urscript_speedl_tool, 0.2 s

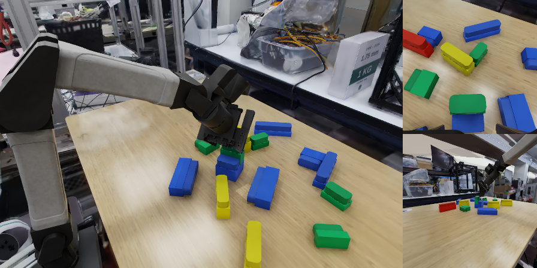R 51 403 539, 36 71 61, 87 -2 -50, 74. Camera 514, -3 55 83, 100 5 0

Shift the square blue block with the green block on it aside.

speedl(in_tool([0.004, -0.002, -0.001, 0.03, 0.00, 0.00]), a=5)
rq_move(1)
